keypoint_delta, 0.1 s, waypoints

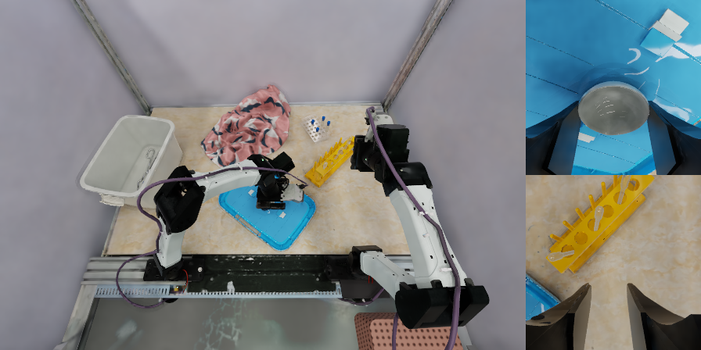R 281 632 403, 2 65 76, 100 0 -3, 33. L -12 824 347, 22 98 -2, -14 1 -99, 61. Camera 859, -3 87 48, 100 3 0

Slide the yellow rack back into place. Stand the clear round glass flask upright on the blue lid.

R500500500505500500496500501 L500500499498501484502500519
